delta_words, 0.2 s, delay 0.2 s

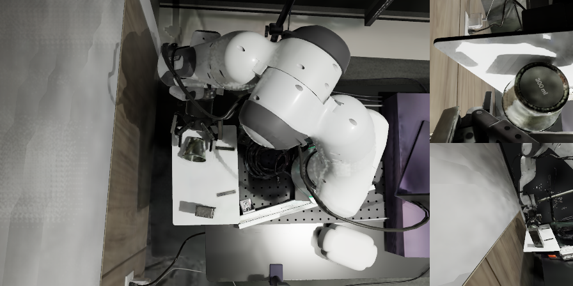R -57 1226 150, -11 54 -83, 99 -4 -15, 89. Camera 1312, 0 99 13, 100 0 0

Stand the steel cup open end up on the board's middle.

R right 2 near 1 tipaway 1 close 1
